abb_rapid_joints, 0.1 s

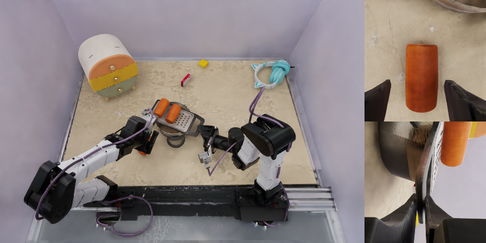R joints 30 110 13 83 -35 -99, 285 -61 79, 40 89 -22, 9 20 98, 9. L joints -31 66 29 -16 -4 -4, 227 176 55, 53 -25 -81, -44 -90 -2, 64. Camera -161 18 974, 47 0 -88, 0 -100 0
T_ROB_R: MoveAbsJ [30.2,109.8,13.0,82.7,-34.8,-98.5], vmax, fine, tool0;
T_ROB_R: g_MoveTo 9.2;
T_ROB_L: MoveAbsJ [-30.9,66.2,28.5,-15.8,-4.3,-3.6], vmax, fine, tool0;
T_ROB_L: g_MoveTo 63.9;

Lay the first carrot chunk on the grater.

T_ROB_R: g_MoveTo 0.0;
T_ROB_L: MoveAbsJ [-30.9,68.2,26.0,-10.1,-4.5,-4.0], vmax, fine, tool0;
T_ROB_L: g_MoveTo 64.4;
